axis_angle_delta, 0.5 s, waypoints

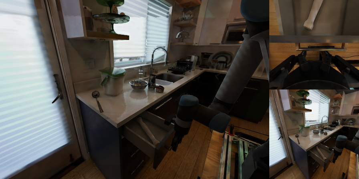R 354 86 -80, 3 0 -100, 0 -100 0, 64. Camera 238 585 432, 62 -69 -37, -74 -67 2

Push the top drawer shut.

position: 3.6 -0.1 -0.1; rotation: 0.06 -0.99 -0.08 3.8; gripper: 6.4
